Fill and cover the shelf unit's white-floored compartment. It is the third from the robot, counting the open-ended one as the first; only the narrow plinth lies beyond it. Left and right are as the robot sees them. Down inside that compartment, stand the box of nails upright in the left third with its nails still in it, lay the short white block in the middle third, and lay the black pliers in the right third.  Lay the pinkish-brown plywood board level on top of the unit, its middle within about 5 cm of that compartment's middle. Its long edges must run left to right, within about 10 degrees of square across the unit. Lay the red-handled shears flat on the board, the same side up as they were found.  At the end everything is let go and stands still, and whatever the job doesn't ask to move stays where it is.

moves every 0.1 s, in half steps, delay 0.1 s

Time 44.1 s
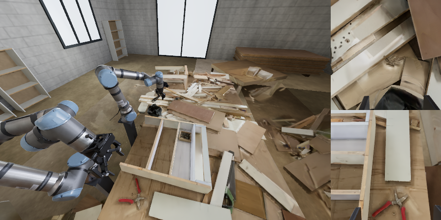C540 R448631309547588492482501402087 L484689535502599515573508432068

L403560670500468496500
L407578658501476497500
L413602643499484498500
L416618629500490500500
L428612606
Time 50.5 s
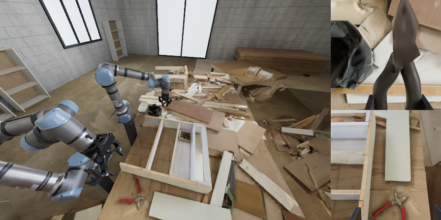C540 R448631309547588492482501402087 L502685484498600505598502479056

L577492264497470499490
L577492264497468497490
L577494264497468497490
L577494264497468497490
L576494263497470499490
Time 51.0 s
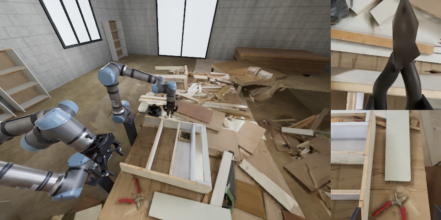C540 R448631309547588492482501402087 L514684449499600503600501495056

L576494263497470499490
L576494263497470499490
L574494263497470499490
L570496263497472499490
L562498264497474499490
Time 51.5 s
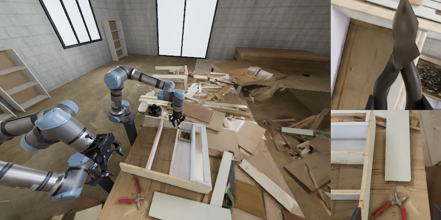C540 R448631309547588492482501402087 L526683414499600502599501510056

L554500267497476499490
L544504268497478499490
L533508268497480499490
L517512270497486499490
L502516271499490498490
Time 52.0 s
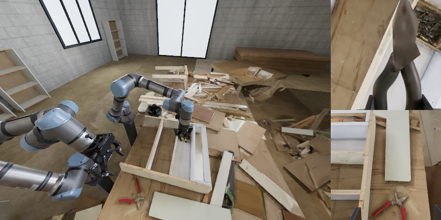C540 R448631309547588492482501402087 L533684379499600500598500522056

L487520275499494498490
L477522278
L475520311
L476518343
L482514394
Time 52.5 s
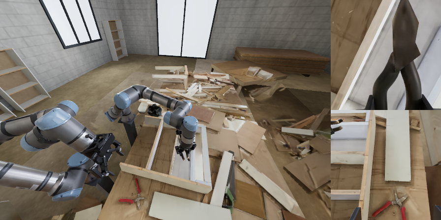C540 R448631309547588492482501402087 L531687347500600500597500524056

L488508434
L493504464
L497502482
L499502492
hold
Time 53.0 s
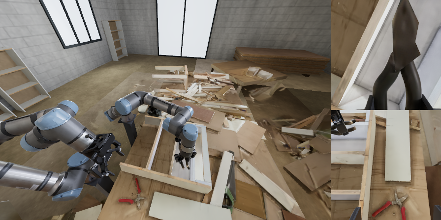C540 R448631309547588492482501402087 L530688339500600500597500524056

hold
hold
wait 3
L501526502
L501554502
L501584502501496502490
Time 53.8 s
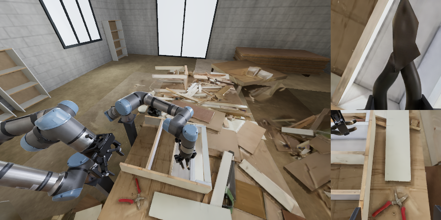C540 R448631309547588492482501402087 L530690339500600500597500524056

L501602502
L501610502500486500490
L499618503500480500490
L499620503500478500490
L499620503500478500490
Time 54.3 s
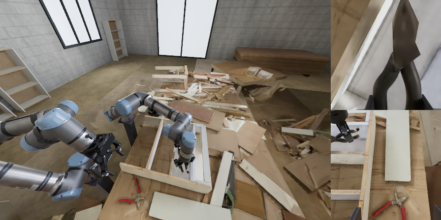C540 R448631309547588492482501402087 L530705339500600500595500530056

L499618503500484500490
L499616503501490502490
L499598503
L499580503
L501564502
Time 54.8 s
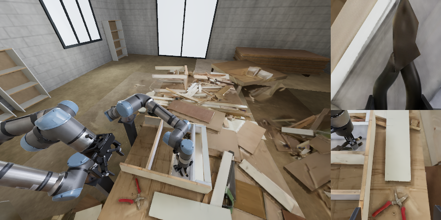C540 R448631309547588492482501402087 L530721339500600500593500536056

L501552502
L501536502500500500514
L501524502500500500510
L499514503500500500510
L499508503500500500510
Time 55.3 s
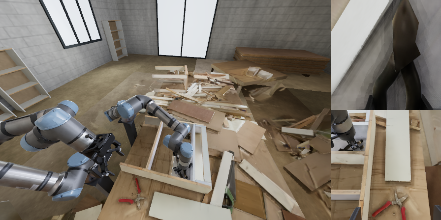C540 R448631309547588492482501402087 L530727339500600500593500536057

L499506503500500500509
L499504503
hold
hold
hold
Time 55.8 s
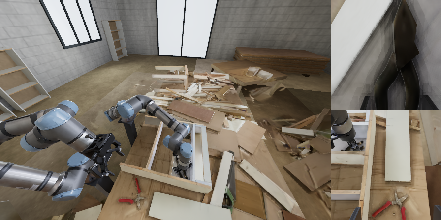C540 R448631309547588492482501402087 L529728339500600500593500536066

hold
hold
L502496499
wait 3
L501464497
L499434498
L499388498
L500350500
L499324503
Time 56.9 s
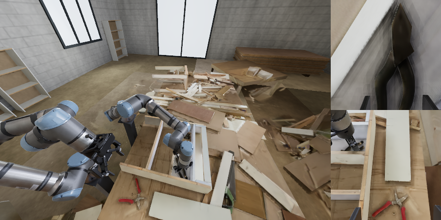C540 R448631309547588492482501402087 L530719339500600500593500536066

L498308505
L492332552500514500500
L485358597500526500500
L477404651500542500483
L472442694500554500483
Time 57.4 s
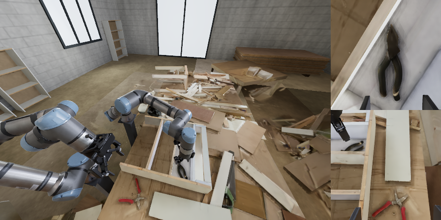C540 R448631309547588492482501402087 L529693346500600500595500530066

L468470719500562500483
L466486735500566500490
L462496742500568500494
L461500745501568502500
L460502748501568502500
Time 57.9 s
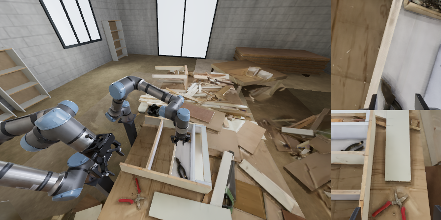C540 R448631309547588492482501402087 L525689380500600500600500497049

L460502748501568502500
L462502747500568500500
L461502745500570500500
L461502745500570500500
L461502745500570500500
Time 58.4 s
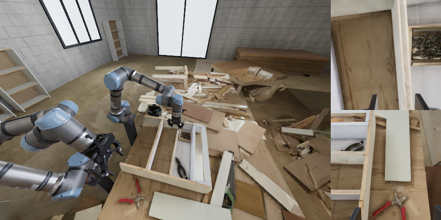C540 R448631309547588492482501402087 L520688417500600500593500462049

L461500745500570500500
L461500745500570500500
L461502741500568500500
L463504738500566500500
L466520719501558502500
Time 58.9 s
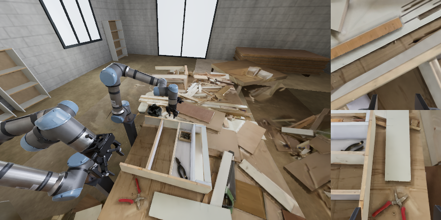C540 R448631309547588492482501402087 L515687454500600500573500432049

L468536702501550502500
L474566676501538502500
L479592655500530500500
L483618632500518500500
L486636616500512500500
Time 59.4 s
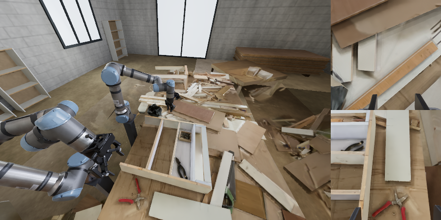C540 R448631309547588492482501402087 L511695482500600500556500417049

L488632594498506501500
L490620576
L494588551
L495558532
L496536517
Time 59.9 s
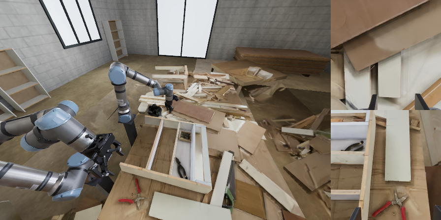C540 R448631309547588492482501402087 L510712495501600500554500416049

L496520508
L496514501
L497510499
L497508499
L497504499
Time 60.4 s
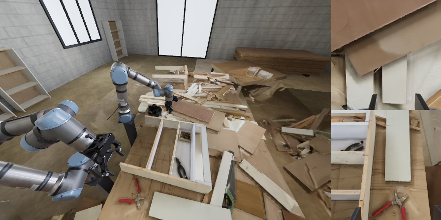C540 R448631309547588492482501402087 L510714496500600500554500416049

hold
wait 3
L508520504
L515540507
L519554510
L519560510
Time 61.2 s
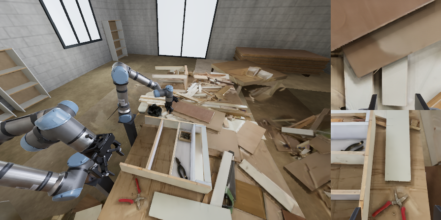C540 R448631309547588492482501402087 L511717496500600499554500416049

L514560508
L508556505
L506552504
L503550503
L501538502
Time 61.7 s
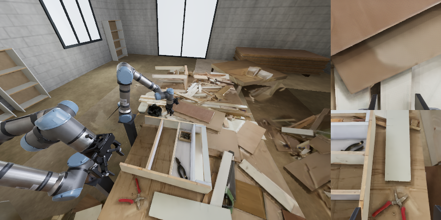C540 R448631309547588492482501402087 L512725497500600499554500416049

L501526502
L500514500
L500508500
hold
hold
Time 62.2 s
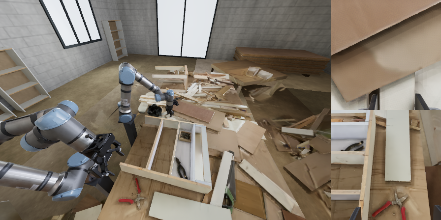C540 R448631309547588492482501402087 L512728497500600499554499416049

hold
hold
hold
L499500503503500501460
L498500501503500501460
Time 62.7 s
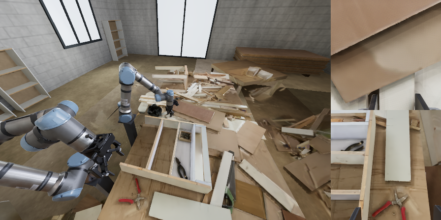C540 R448631309547588492482501402087 L513729497500600499554499416049

L499500503503500501460
hold
L500496500500500500460
L500496500500500500460
L495494493500516500460
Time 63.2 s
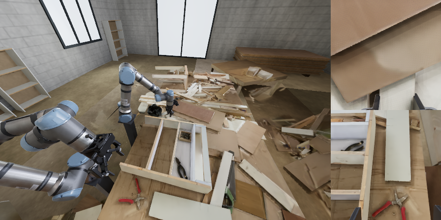C540 R448631309547588492482501402087 L512729497500600500554500416041

L493494486500532500490
L488494479500548500490
L488494473500562500490
L485494471500568500490
L484494470500574500490
